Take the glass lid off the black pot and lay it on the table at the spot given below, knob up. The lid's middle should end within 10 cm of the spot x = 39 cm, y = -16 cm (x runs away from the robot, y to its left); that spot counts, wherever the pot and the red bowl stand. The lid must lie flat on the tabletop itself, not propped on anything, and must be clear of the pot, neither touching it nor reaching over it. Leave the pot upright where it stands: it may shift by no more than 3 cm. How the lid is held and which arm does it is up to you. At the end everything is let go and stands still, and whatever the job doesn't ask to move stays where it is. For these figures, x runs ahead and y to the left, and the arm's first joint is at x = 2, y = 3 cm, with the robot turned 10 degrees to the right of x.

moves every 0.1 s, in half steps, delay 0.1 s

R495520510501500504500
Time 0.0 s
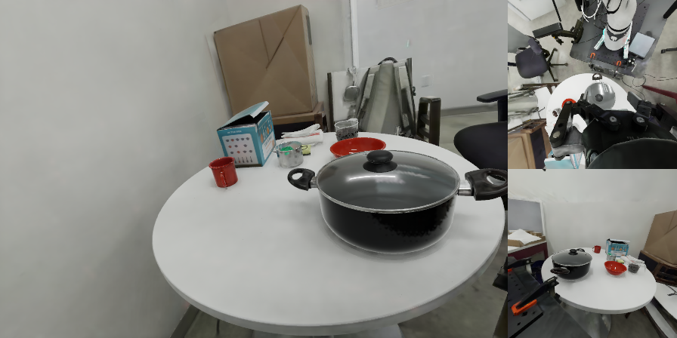C524 R564471339535594495445516418088e632394267

R490540520500500506500
R485566530501500510500
R483584537501500515500
R486582534500500513500
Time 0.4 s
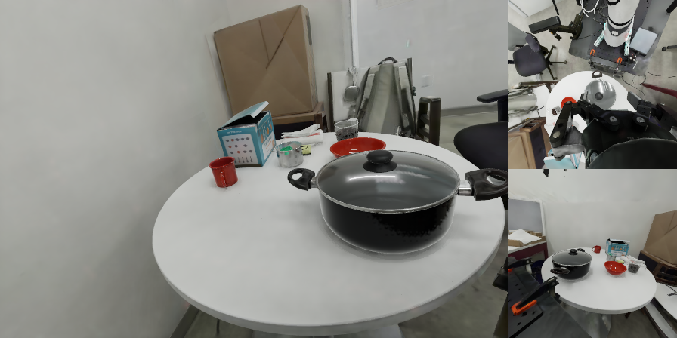C524 R562476341532595496444515418088e631394268

R488586534501500515500
R486586532501500515500
R486586532501500516500
R488590532501500516500
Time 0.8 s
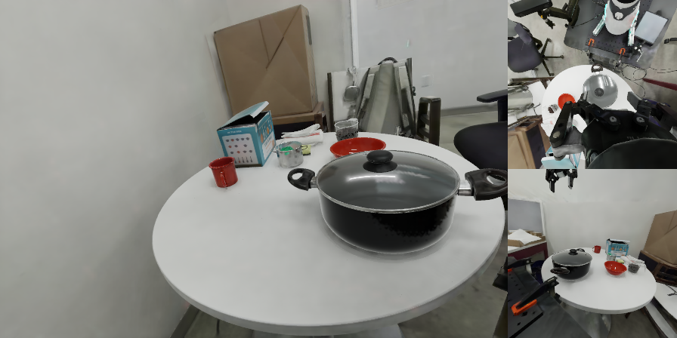C524 R560489346527596497443513419088e629393272

R488592532499500517500
R487592530499498517500
R487592530500498519500
R485594530500498519500
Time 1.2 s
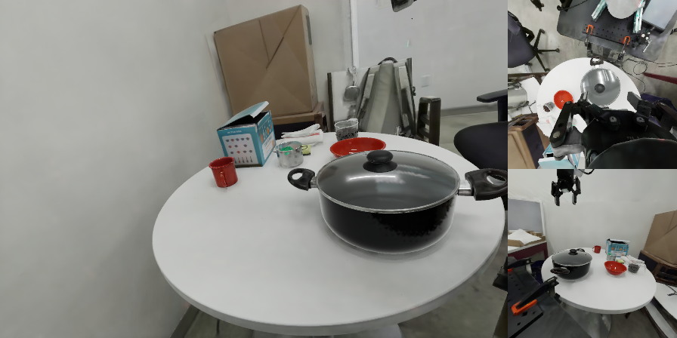C524 R558502351520598498442510419088e626392276

R486592528499500517500
R488594527499500517500
R486594528499498517500
R488592527499498517500
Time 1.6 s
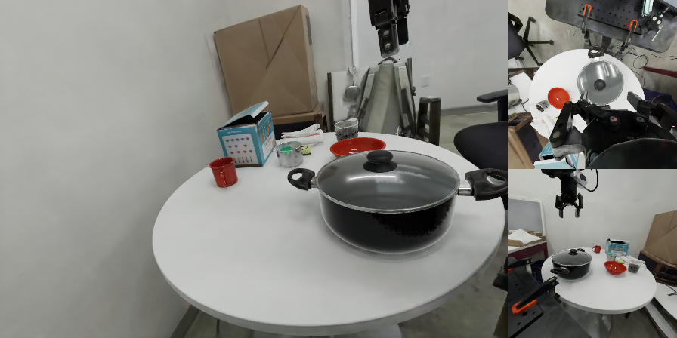C524 R556516355512599499442507419088e622392282

R489594529499498517500
R490592527501500516500
R490584527501500515500
R493568522500500513500
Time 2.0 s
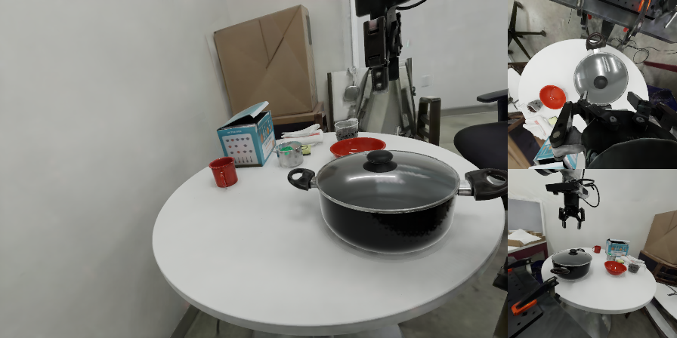C524 R554529358505600500441503419088e616393290

R493556517499498509500
R495544516500498506500
R496538514
R496532514
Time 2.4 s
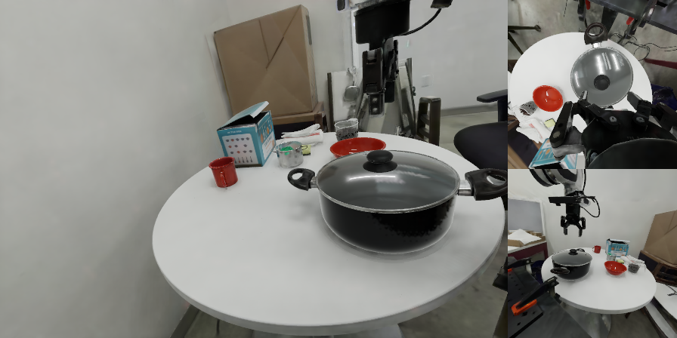C524 R553538360502600500441501419088e611394296

R498526513
R498522513
R499520515
R497518516
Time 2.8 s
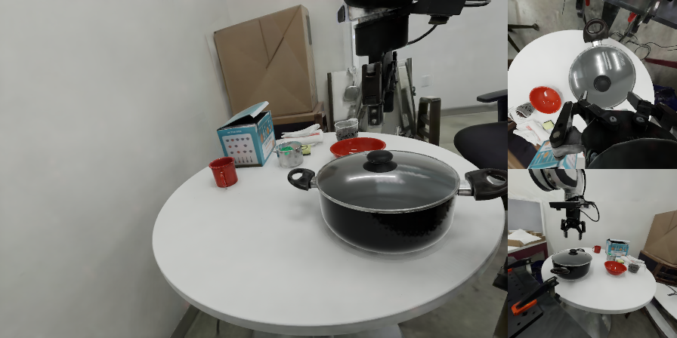C524 R553542360502600500441500419088e608395300

R498518518
R498512518
R497506516
R499502515
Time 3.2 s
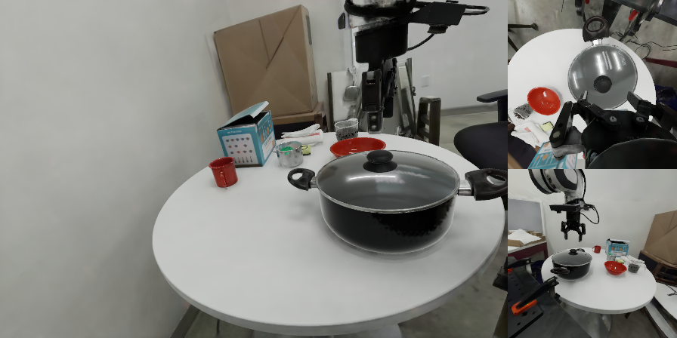C524 R553545360501600499441500419088e607396301

R499500515
R499498515
R499498515
R500500513
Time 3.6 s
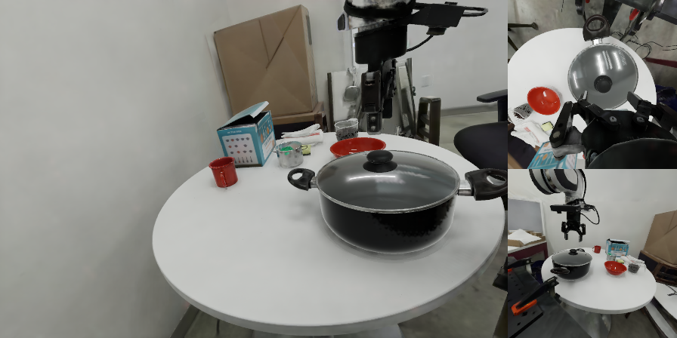C524 R552545361501600500441500419088e606396302

R499500509
hold
hold
hold
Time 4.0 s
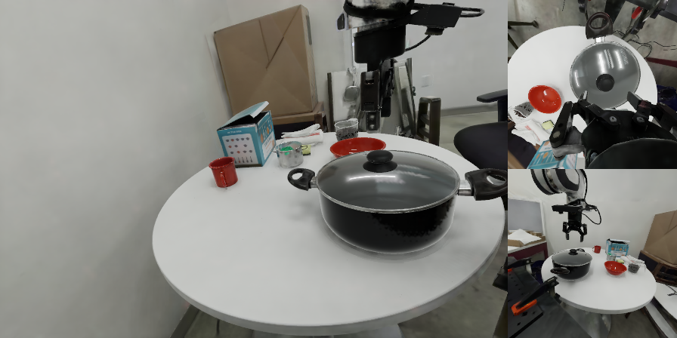C524 R553545363501600500442500419088e606396303

hold
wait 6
R498514494
R499530492
R499548490
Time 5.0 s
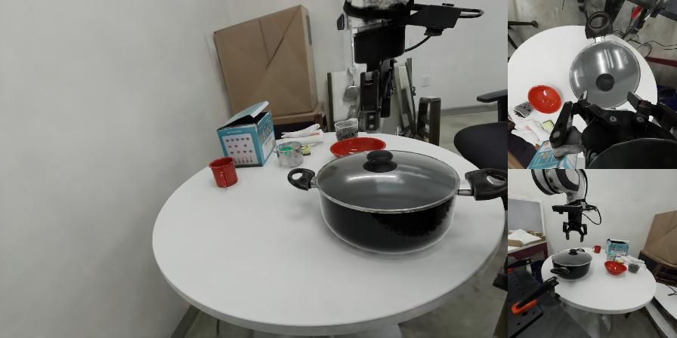C524 R552545363500600500442500419088e606397303

R501556489
R501556489
R501544491
R500536494500500500491
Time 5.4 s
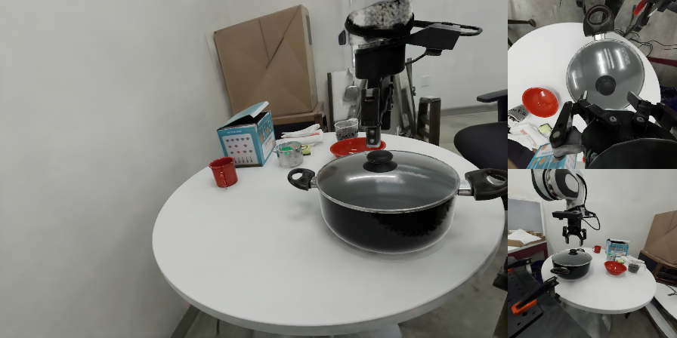C524 R552552362500600500442500419088e602399307

R499528496502500499491
R499524496502500499494
R499522498
R499516498
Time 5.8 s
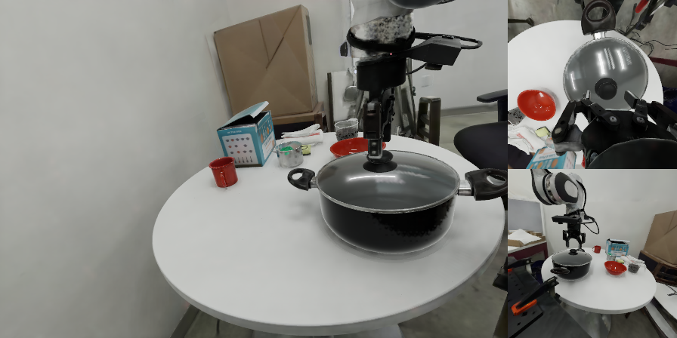C524 R552556362499600499442499419079e600401311

R499516498502500499488
R500518500502500499488
R500516500502500499491
R500514500
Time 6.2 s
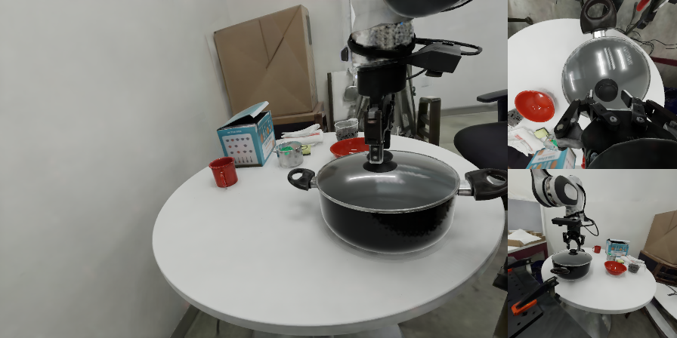C524 R552558361499600500442499419067e599402312

R500508500
R500504500
hold
hold
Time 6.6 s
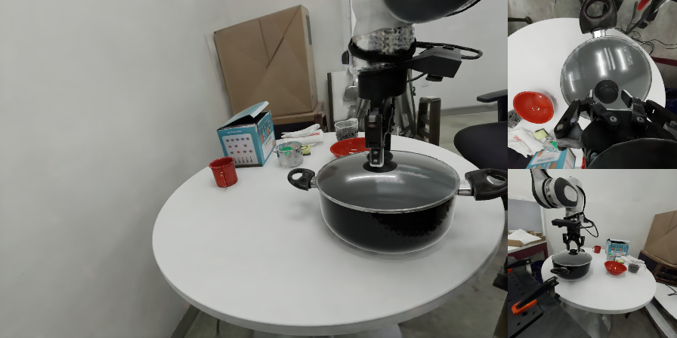C524 R552559361499600500442499419067e598402313

hold
hold
hold
hold
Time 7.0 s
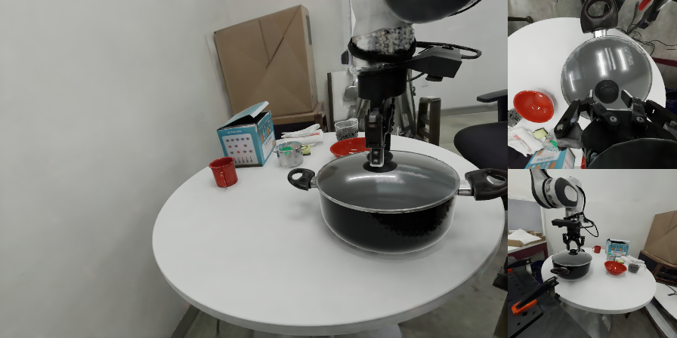C524 R552559361499600500442500418067e598402313

hold
hold
hold
R500500500500500500460
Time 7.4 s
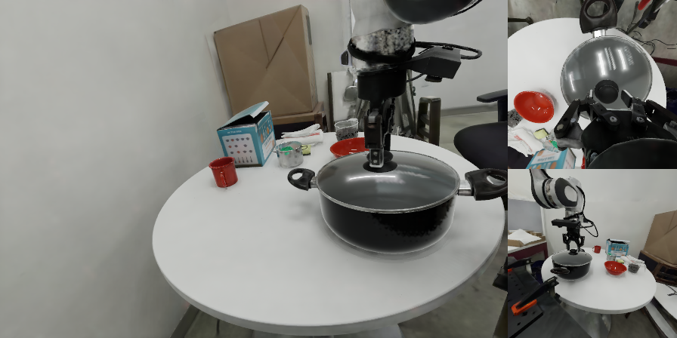C524 R552560361500600500442500419067e598402313

R500500500500500500460
R500500500500500500460
R500500500500500500460
R500500500500500500460
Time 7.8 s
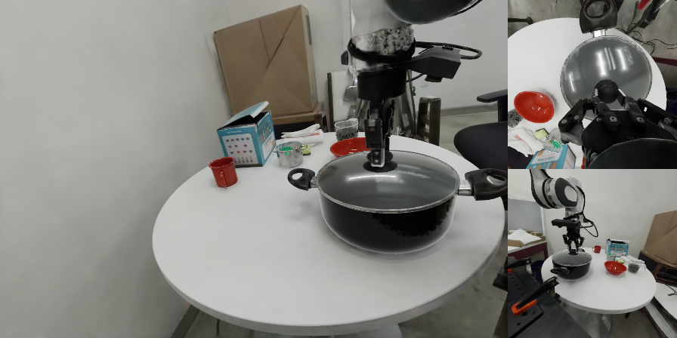C524 R552560361500600500442500419046e598402313

R500500500500500500460
R500500500500500500460
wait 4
R500492500
R500484500
R500470500
R500454500
R500434500
R500412500
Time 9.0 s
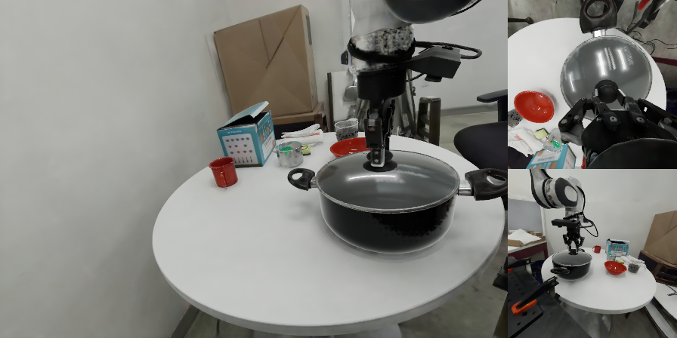C524 R552559361500600500442500419046e598402312

R500404500
R499404498
R502424493
R502446489
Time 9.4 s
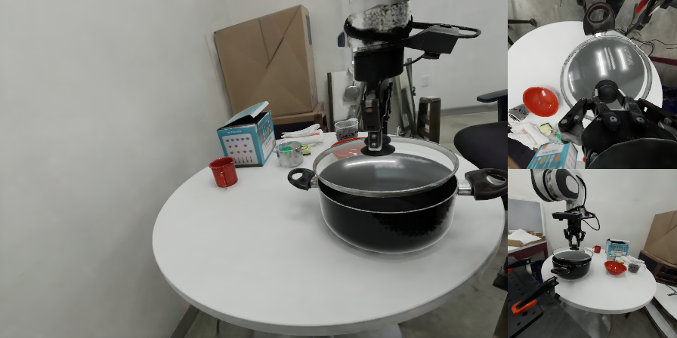C524 R552551363500600501442501419046e602399307

R504464486
R505474484
R505476484
R504476486
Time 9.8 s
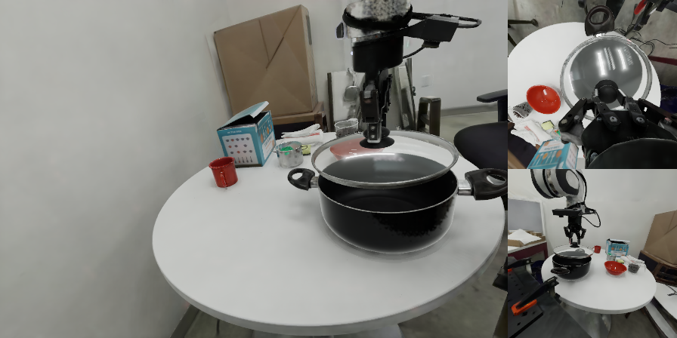C524 R552548363500600501441501419046e604398305

R504476488
R504478494
R506486498
R507494502
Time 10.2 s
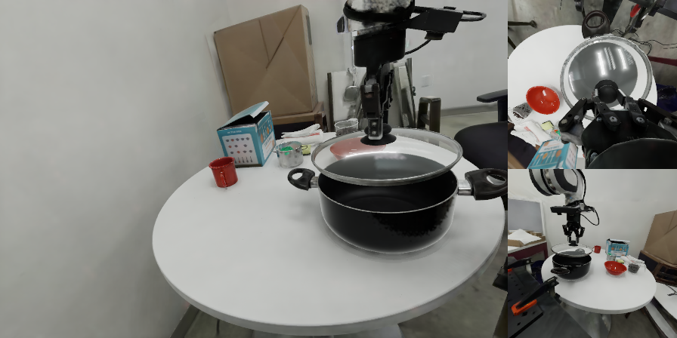C524 R552545361500600500441500419046e606397303

R505500503
R501506504
R499506503
R495506504
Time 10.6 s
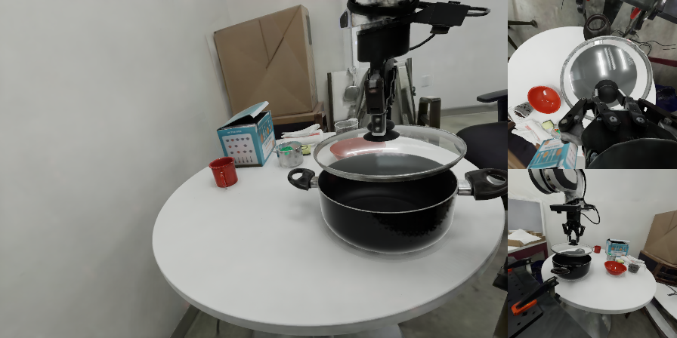C524 R553544361500600500442500419046e607396301

R494506502
R495506504
R497506503
R497506503
R495504504
R496502506
R496502506
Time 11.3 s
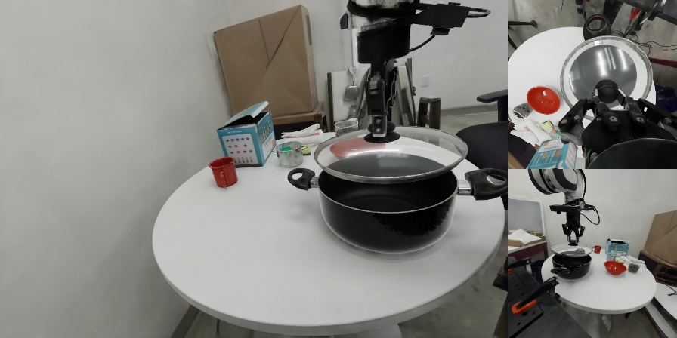C524 R553545361500600500442500419046e607396302

R496500506
R497500503
hold
hold
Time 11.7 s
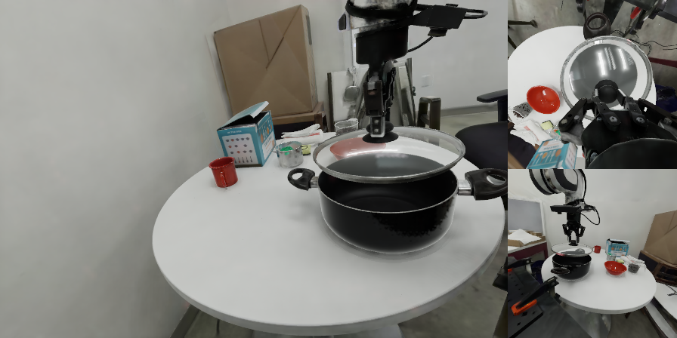C524 R552545361500600500442500419046e606396302

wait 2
R516500509
R534500520
R562500532
R581500540
R577500535
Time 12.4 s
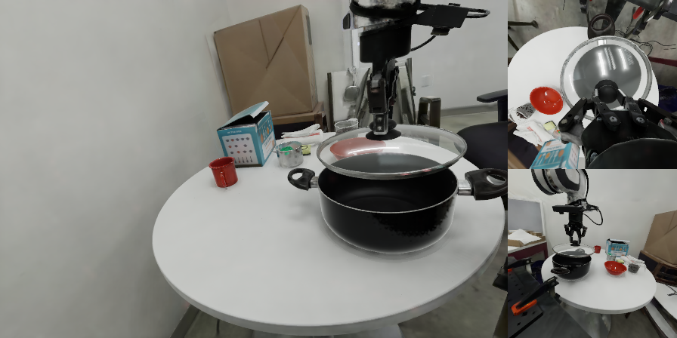C524 R556545364500600500441500419046e607396303

R580498532
R582498529
R586496530
R591494532
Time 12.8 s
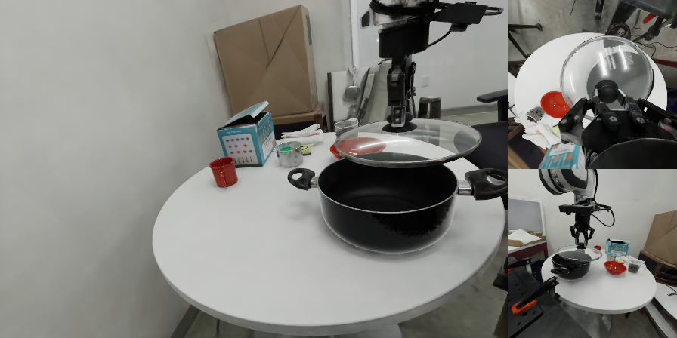C524 R568546371500600500441500419046e610396305

R594494534
R592492534
R592492534
R592492534
